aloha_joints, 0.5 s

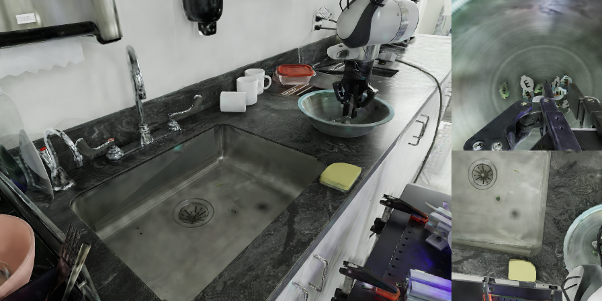R joints -21 5 -18 -142 3 145 -119, 363 -303 193, -2 1 -100, -97 25 2, 21. Camera 193 590 572, 50 -69 -52, -82 -57 -3
[-0.366, 0.083, -0.322, -2.473, 0.053, 2.526, -2.074, 0.24]

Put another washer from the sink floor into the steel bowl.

[-0.370, 0.128, -0.322, -2.441, 0.086, 2.564, -2.097, 0.00]
